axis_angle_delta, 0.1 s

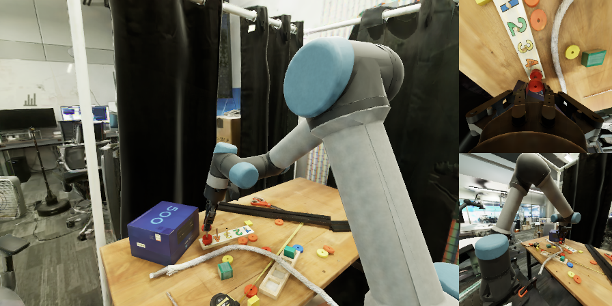R 645 38 89, 17 21 -96, -78 62 0, 33. Camera 54 478 541, 70 -67 -25, -69 -72 -2

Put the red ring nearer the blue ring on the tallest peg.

position: 0.0 0.0 -0.8; gripper: 2.3
